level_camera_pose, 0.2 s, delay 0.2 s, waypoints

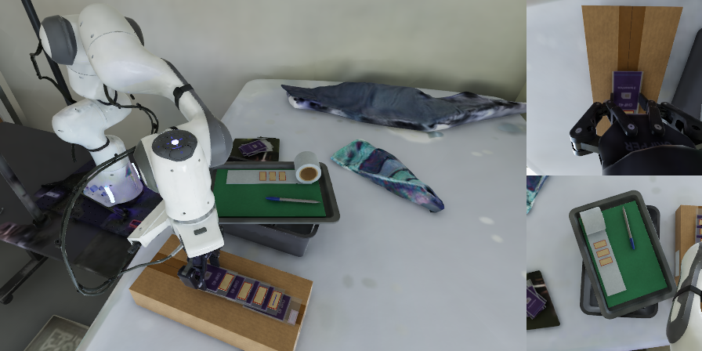R -119 605 387, 4 100 -3, 37 1 93, 56. Camera 714, 0 64 77, 100 0 0
R470651347504600497537501593056

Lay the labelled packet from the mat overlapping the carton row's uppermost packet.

R472651346507600497535500594046
